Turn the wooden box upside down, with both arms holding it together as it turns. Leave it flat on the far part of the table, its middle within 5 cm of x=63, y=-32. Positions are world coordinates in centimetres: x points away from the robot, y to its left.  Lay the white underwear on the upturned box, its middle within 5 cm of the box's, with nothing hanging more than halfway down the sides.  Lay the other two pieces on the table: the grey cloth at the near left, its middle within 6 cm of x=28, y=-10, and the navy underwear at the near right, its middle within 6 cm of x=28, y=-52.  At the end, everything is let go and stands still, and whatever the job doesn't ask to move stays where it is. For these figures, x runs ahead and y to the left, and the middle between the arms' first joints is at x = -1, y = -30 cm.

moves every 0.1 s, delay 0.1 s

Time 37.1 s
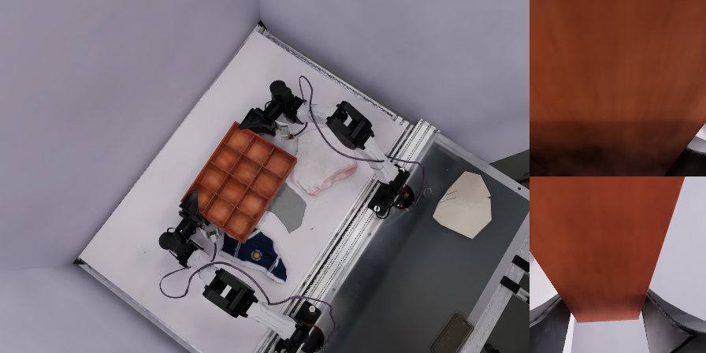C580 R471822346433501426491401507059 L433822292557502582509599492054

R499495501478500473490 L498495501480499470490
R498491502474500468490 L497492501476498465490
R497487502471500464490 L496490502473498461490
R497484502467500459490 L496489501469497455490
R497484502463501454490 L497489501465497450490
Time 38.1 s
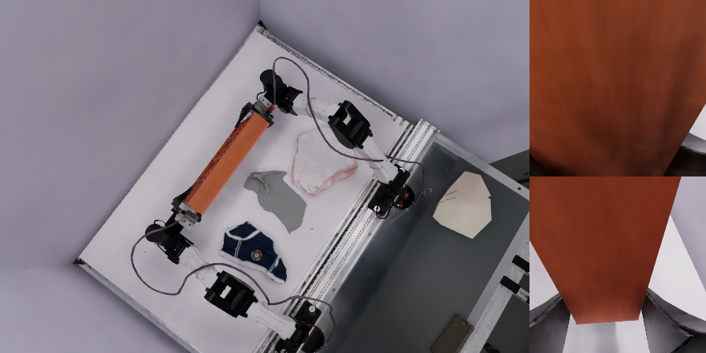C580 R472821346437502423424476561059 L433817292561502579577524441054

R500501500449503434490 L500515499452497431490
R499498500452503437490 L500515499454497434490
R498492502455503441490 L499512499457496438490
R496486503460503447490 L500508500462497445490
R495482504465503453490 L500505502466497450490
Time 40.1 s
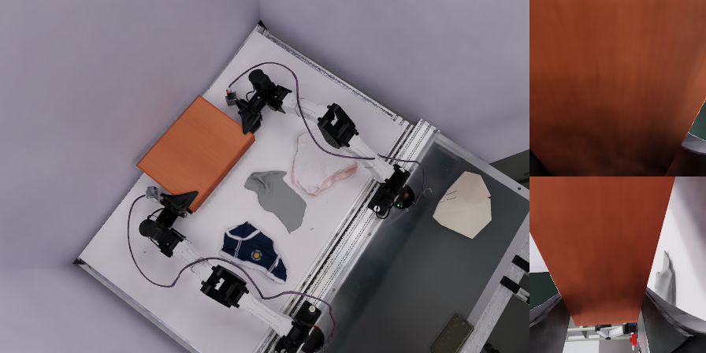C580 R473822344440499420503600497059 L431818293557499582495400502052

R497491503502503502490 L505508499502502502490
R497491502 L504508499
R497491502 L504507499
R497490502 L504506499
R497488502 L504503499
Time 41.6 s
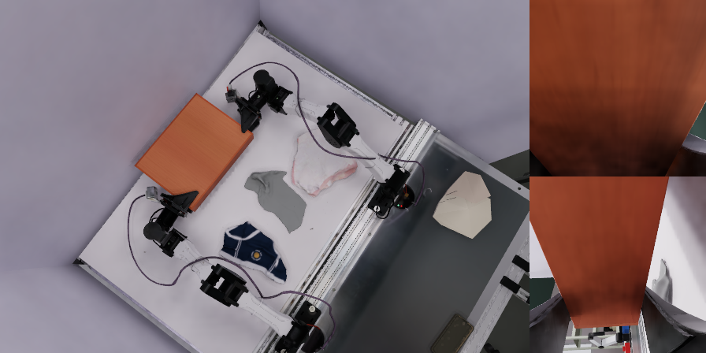C580 R471821345437500423501600500059 L431819293555498583498400499053

R503497497500497500490 L504504497499503500490
R503496497500497500490 L504503497499503500490
R503496497500497500490 L504503496499503500490
R503496497500497500490 L504503496499503500490
R503496498500497501490 L504501496500503500490
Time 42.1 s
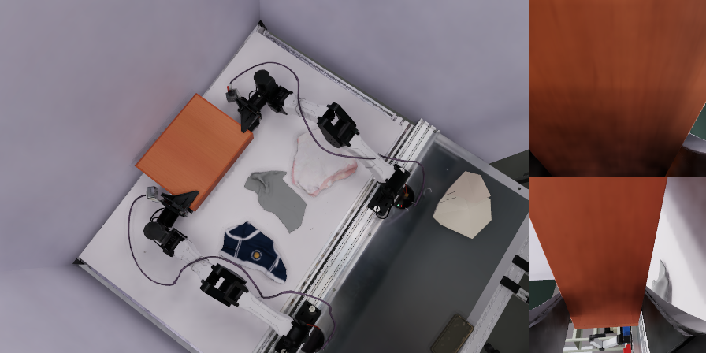C580 R471822346436500423502600499059 L431820294555498583497400499053

R503494499 L504499496500503500490
R502493499501497502490 L503498496501503501490
R502492499501497502490 L503497496501503501490
R502492499501497502490 L503497496501503501490
R502493499501498502490 L503497496501503501490
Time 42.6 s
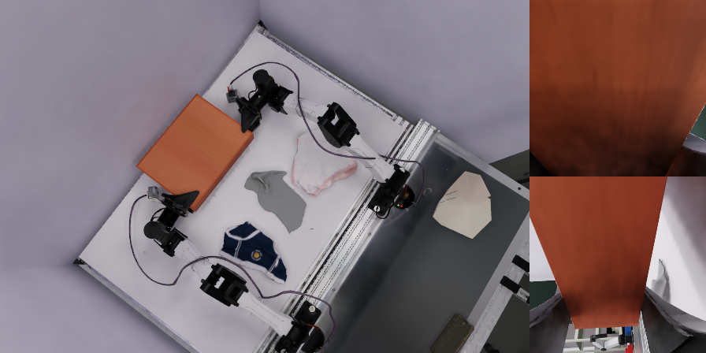C580 R471822346436501423502600499059 L431821294555498583497400500053

R503494499 L503498496500503501490
R503496499 L503499496500503500490
R503497499 L503499496500503500490
R503497498 L503499496500503500490
R505502502501499500490 L503505499498499500532
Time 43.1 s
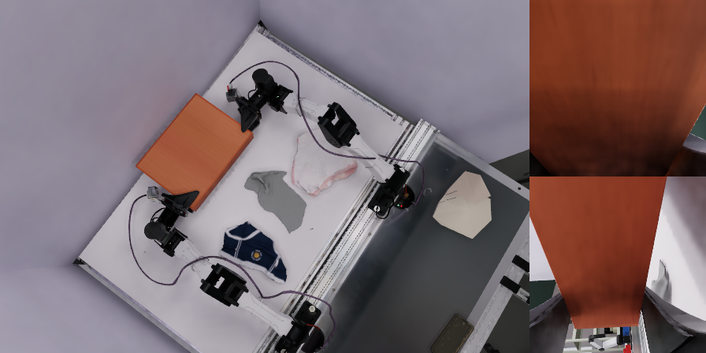C580 R471822346436501423501600500059 L431820294555498583498400499053

R507508505502501499490 L504511502497494500532
R508514507503503498490 L504516505494490501529
R509525507506502501490 L495505511489484498500
R511535506507502501490 L489496517486481501500
R511545505506502500490 L484502522481477501500
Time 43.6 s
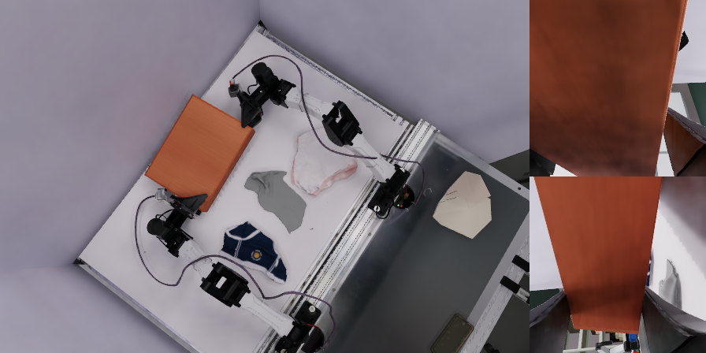C580 R472817350432504427505600501059 L438829292559500581504400496083

R510551500503501499490 L475507518475473502500
R507552497 L468512514471470505500
R504552497 L460511504472469505500
R504551497 L456509496473469505500
R504551497 L453507489475469503500
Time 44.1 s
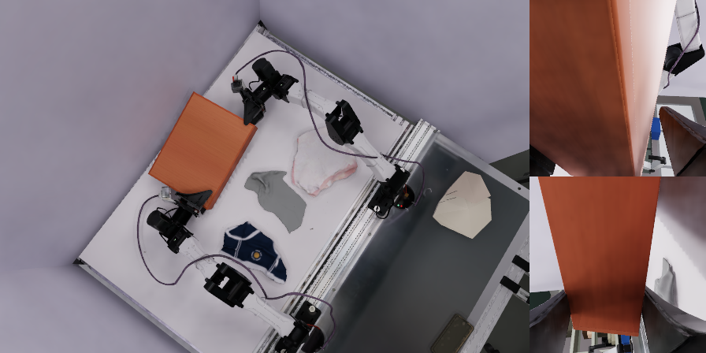C580 R474816351431506428505600504059 L440831294553510584510401506083

R504550497 L455505489477471501500
R503548497 L452504487479472500500
R501544498 L449502486480472500500
R499539500503501499490 L448502484481472501500
R497534502504502499490 L447501482481471501500
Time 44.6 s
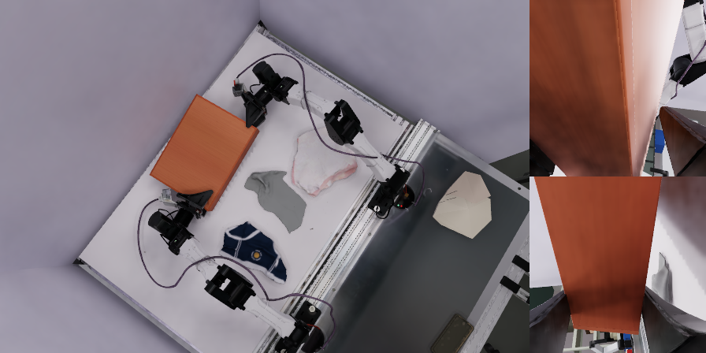C580 R476820349433504426504600502059 L440832293548517586511401513083

R496530503504503498490 L446501481481471501500
R495522504503504497490 L445500481481472501500
R494511505504505497490 L446499482482472501500
R494503508505505498490 L449499484483474501500
R495502508505505498490 L450498485484474501500
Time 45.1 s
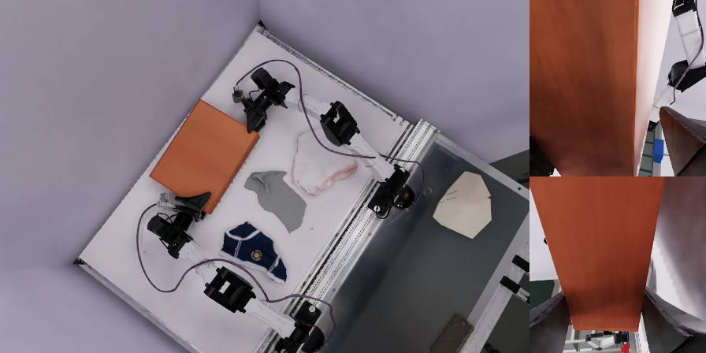C580 R476827347435503424503600501059 L439833291544520587511402517083

R496501508504504498490 L450498485484475501500
R496500507503504499490 L450498485484475501500
R497500506502503499490 L450498486485475501500
R500502505 L450498486485475501500
R502501503 L452498487485476501500
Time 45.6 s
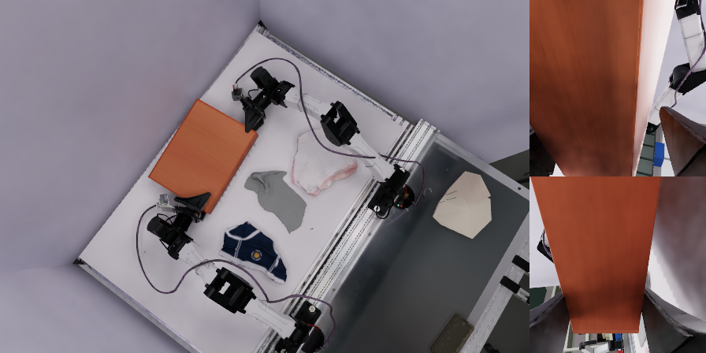C580 R474828348433507426505600505059 L437833290542522588511402519083

R504499501 L457497490486478500500
R505497500 L463497493487480500500
R506495498497497502490 L471496498488483499500
R505493496497497502490 L478495502490486499500
R504492494496496501490 L485496505492489500500
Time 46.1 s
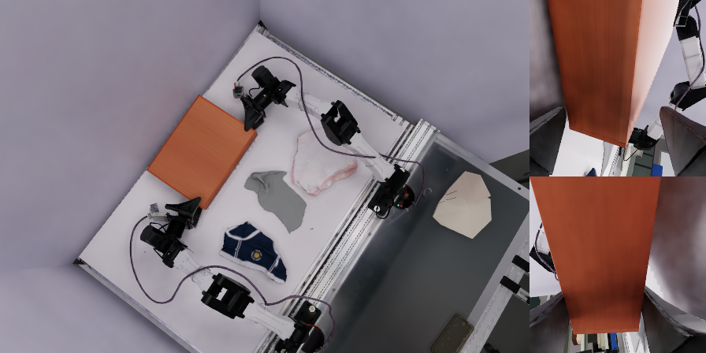C580 R474830351430511430505599510059 L429833286532528591509404526084

R504491490493496499490 L490501508493492501500
R503489491494496499490 L493512509493494501500
R503490491494496499490 L495518507494495500500
R501487492495496499490 L495518505495496501500
R501487493495496499490 L498517504497498500500
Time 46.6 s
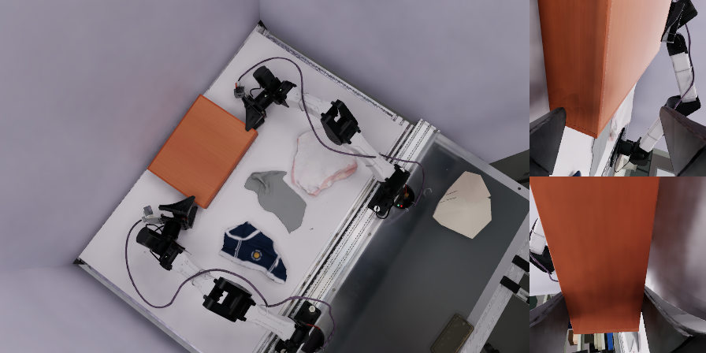C580 R474832351430510430505599509059 L425829286524532592507405531084

R502487494496497499490 L500515504
R502489497497497500490 L501513503
R502492497498498501490 L501511501
R501493497498498502490 L500507500
R501496497500498503490
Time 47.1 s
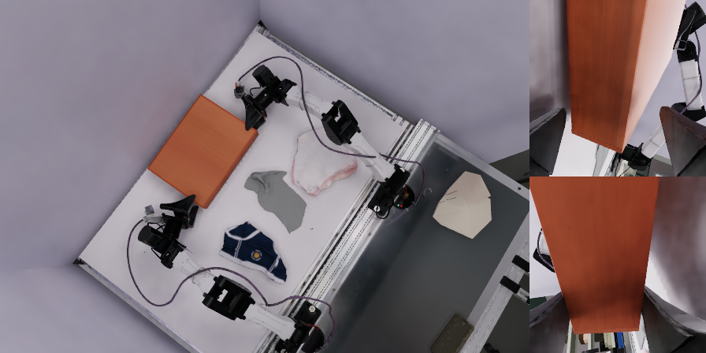C580 R475830351430510429509599505059 L425833287523534591506406534084

R501497498500498504490 L499498500
R501496497501498504490 L499497500
R501497497500498504490 L500497499
R501496497500498503490 L500498499
R501494498500498503490 L501498499
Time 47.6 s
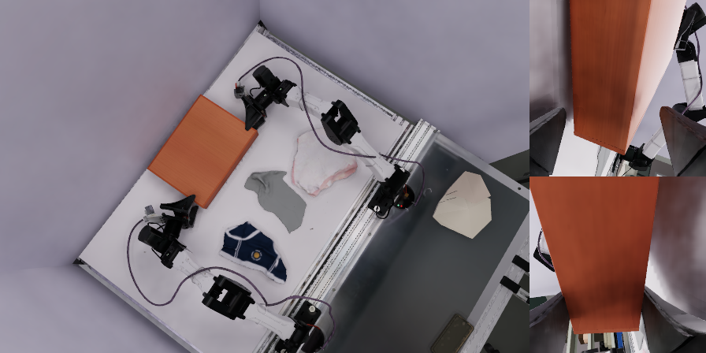C580 R475831351430509429508600506059 L425833287523534591506406534084

R501492498 L501498499
R501492498 L501498499
R498494498503503496526 L501491491498499502475
R494496498506508491526 L502483483497498504475
R491499498509512487524 L504474472494496507482
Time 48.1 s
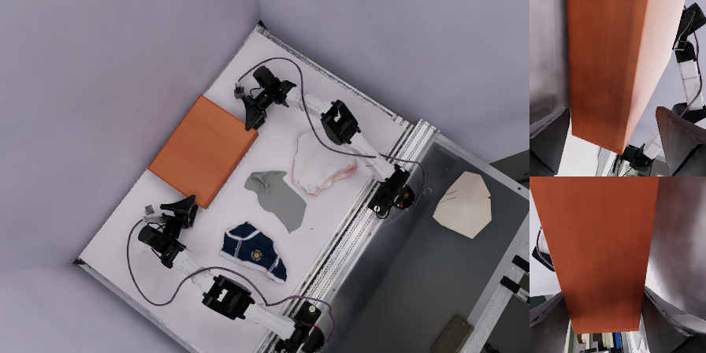C580 R475830350430509429507600506070 L425833287523534591507406533068

R487507502512516483500 L505464464492494509500
R485517508513518482500 L500460464492494511500
R484528511514520478500 L498462461490494513500
R485537512514521475500 L501472457487494513500
R486538512513520475500 L507486458485495509500
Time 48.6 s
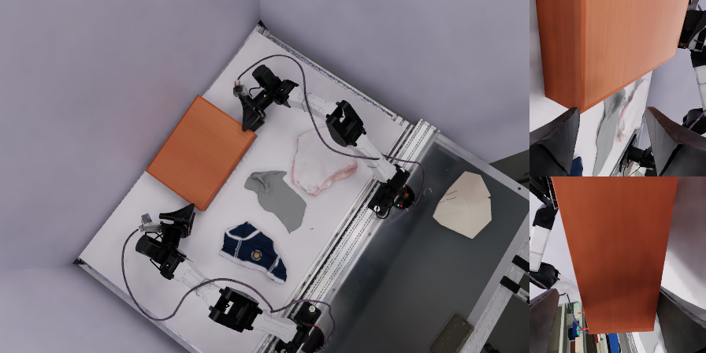C580 R473823347427519434513598513083 L425821278515541590516409538059

R487537513515520474500 L511493453482496510500
R488534515518520472500 L512495450480497512500
R491529516516518476500 L512499458483498509500
R494523524518518476500 L512498455481499510500
R498522530519518476500 L513500453479501511500
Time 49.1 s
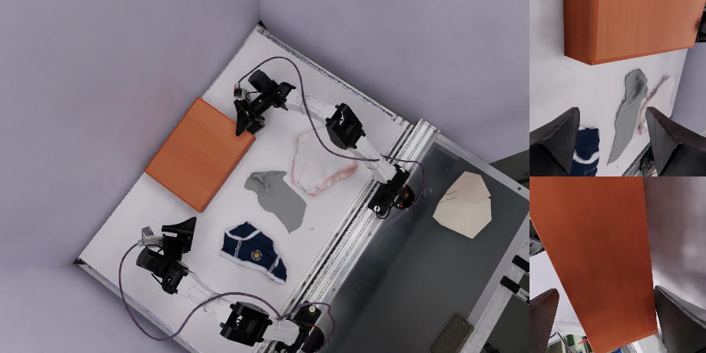C580 R469829346426539445536592518083 L427816265506555583527419552059

R505520537518517478500 L517503446476503511500
R512524541516516480500 L519501441474504511500
R525525542516514479500 L519500439473506511500
R534520542517512479500 L520501439472508510500
R540504544520510481500 L520502443474509507500
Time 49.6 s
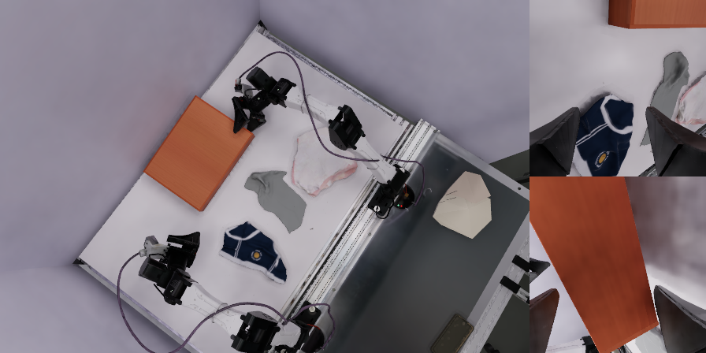C580 R469827350429554455549584523084 L429814251499572569542437566059

R542489542523508484500 L518501447476509506500
R542485537525506484500 L515496452479509505500
R546493526526503482500 L513491455480509506500
R551506518526500479500 L512486456481510507500
R551520515524500477500 L512486459483509506500
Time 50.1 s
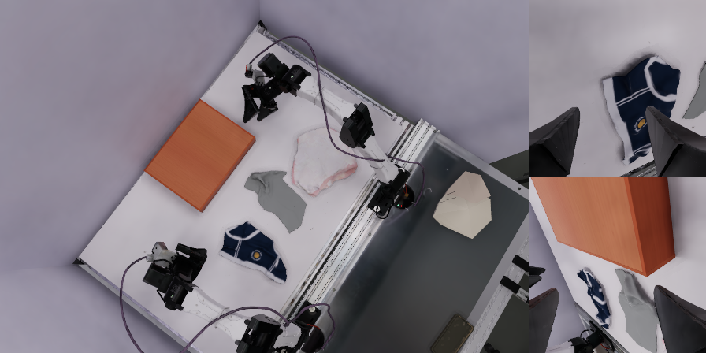C580 R480812355430562466551578536084 L433817237501586551553457573059

R555535507522498475500 L511486463485508505500
R556544502522496474500 L510487466487507504500
R553549500521496474500 L509489471489506503500
R551547498522494476500 L508489476491504502500
R549544495523492477500 L507488481493502502500
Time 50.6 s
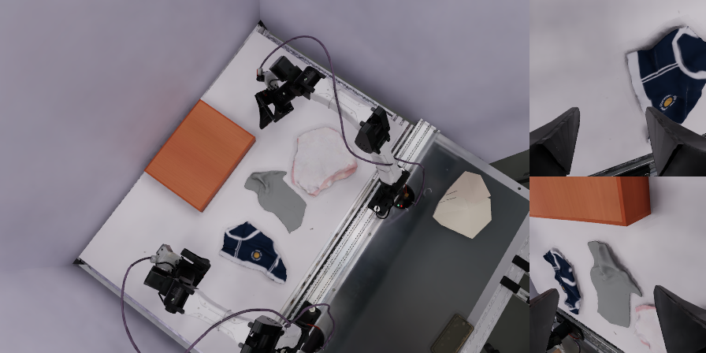C580 R495809349440575472555564554084 L436816229502592539563469571059

R545543495522492478500 L506488484495500502500
R545542496523490479500 L505488486496500501500
R546541497524489480500 L505488487497500501500
R544542501522491480500 L505489487497500501500
R545540500523489480500 L505490489497499501500
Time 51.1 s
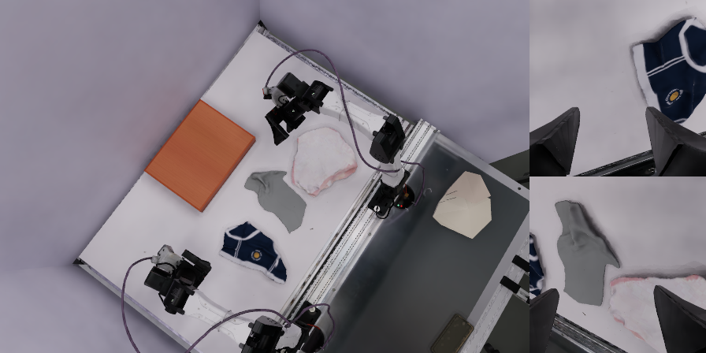C580 R506812337450582473550553569084 L436815228502593537564470571059

R546539500524487480500 L503492493
R542539504522490480500 L502497497
R545537502522488479500
R546536501523486479500 L500504500
R543537506520489480500 L500504501
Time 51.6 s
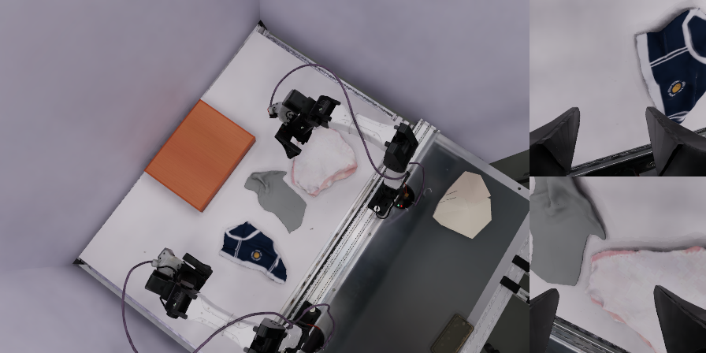C580 R516814328458588477539540583084 L437812225500594535564473572059

R546535503521487479500 L500504501
R547534503522485479500 L500504501
R553536498523481478500 L500503501
R554534495524479478500 L500503501
R553531498524478478500 L500503501
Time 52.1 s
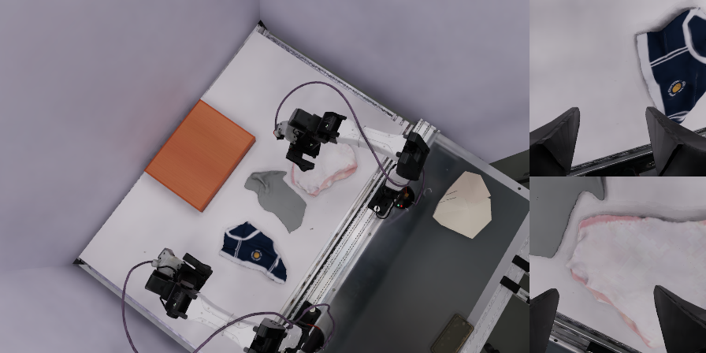C580 R526818317468592480522528594084 L437812225500594535564473572059

R553530501525478478500 L500503501
R552530503525478478500 L500503501
R553530504525477478500 L500503501
R552528506525477479500 L500503501
R550525508525477480500 L500503501
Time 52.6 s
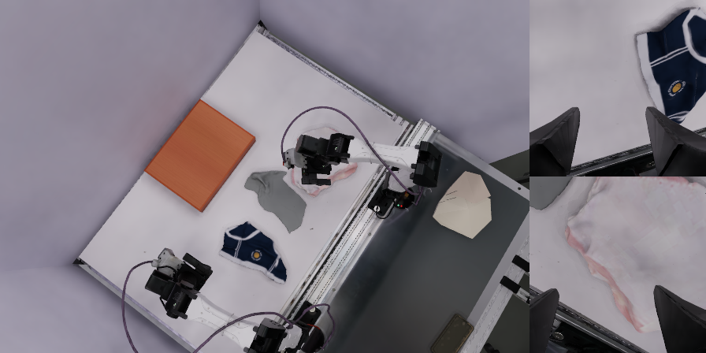C580 R538821306478596484493514599084 L437812225500594535564473572059

R547524511525477481500 L500503501
R543522514524479481500 L500503501
R538521518523483482500 L500503501
R535519521523486483500 L500503501
R532518523522488484500 L500502501
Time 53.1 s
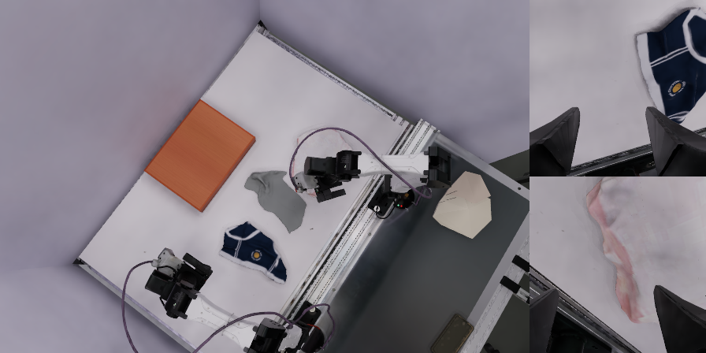C580 R547824298485598489467505594084 L437812225500594535564473572059

R530517524522490485500
R528516525522491485500
R528517526522492485500
R527516526521491485500
R527516526521491485500
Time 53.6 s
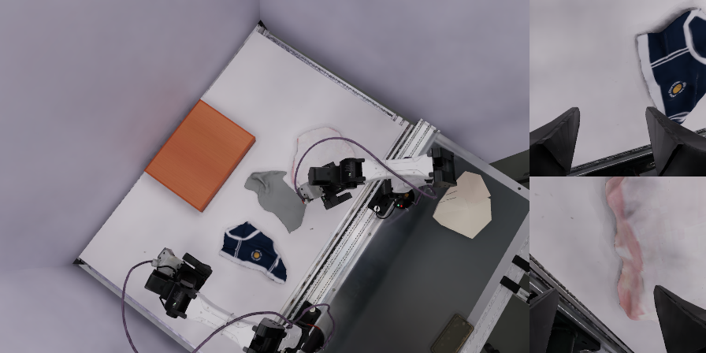C580 R551825295488599492454501589084 L437812225500594535563473572059

R524514528521493486500
R522514529521496486500
R520513531520498487500
R519513532520499487500
R519513532519500487500
